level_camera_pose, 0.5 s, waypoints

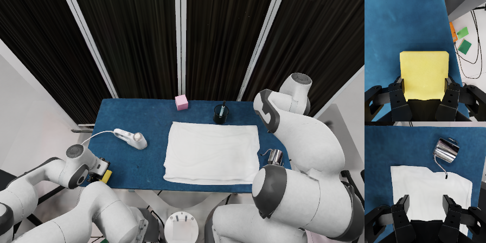R 418 876 513, 0 100 0, -1 0 -100, 55. L -455 1128 348, -1 100 1, -33 0 -95, 55. Camera 1147, -1 85 52, 100 1 0
R605719378500600500499500400055 L386782337499600501467500405055

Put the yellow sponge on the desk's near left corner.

R605719378500600500498500400055 L386781337500600501467501405085
